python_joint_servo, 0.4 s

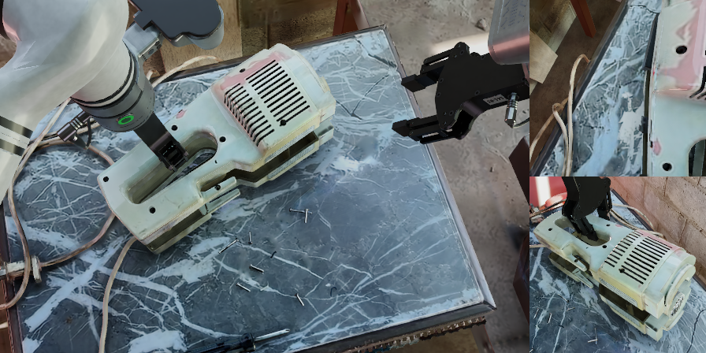R joints 37 69 -73 -85 -89 -98 148, 403 -204 152, 31 53 -79, 87 -49 1, 45. L joints -96 -91 114 37 104 95 -157, 456 40 88, 13 -12 -98, -88 -46 -6, 33. Camera 119 21 790, 36 -10 -93, -26 -96 0
right.servo_j([0.645, 1.204, -1.270, -1.488, -1.552, -1.718, 2.582])
right.gripper.move(0.045)
left.servo_j([-1.676, -1.580, 1.994, 0.652, 1.809, 1.655, -2.738])
left.gripper.move(0.033)

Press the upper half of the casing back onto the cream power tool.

right.gripper.move(0.046)
left.servo_j([-1.639, -1.609, 2.009, 0.668, 1.825, 1.615, -2.737])
left.gripper.move(0.015)
